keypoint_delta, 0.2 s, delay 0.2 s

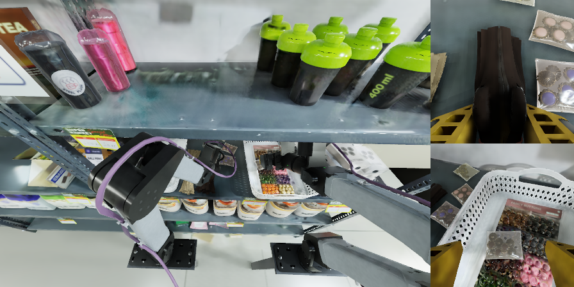R 232 483 362, -26 60 76, 95 2 30, 85. L -26 590 395, 10 71 69, 99 0 -14, 39. Camera 603, -1 75 66, 100 1 0

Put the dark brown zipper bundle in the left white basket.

R500500500504500502496500499 L495483477496476522507475520
